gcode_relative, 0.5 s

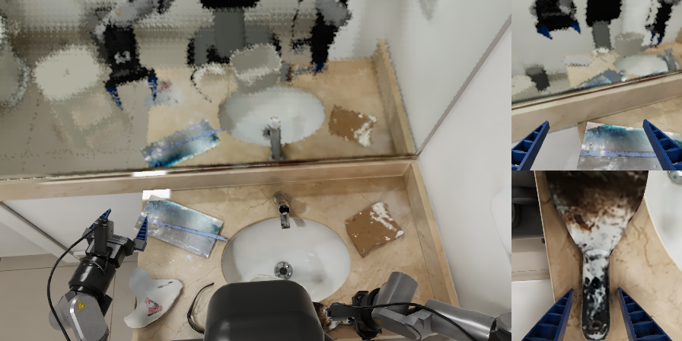R 167 -313 16, 0 12 -99, 100 -4 0, 50. L 443 311 216, 93 -26 -26, -27 -96 -1, 101. Camera 17 -22 1259, 46 -2 -89, -6 -100 -1

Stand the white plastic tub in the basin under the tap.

T1 G91 G1 X30.6 Y22.3 Z84.5 A2.2 B0.6 C-3.9 S50.3
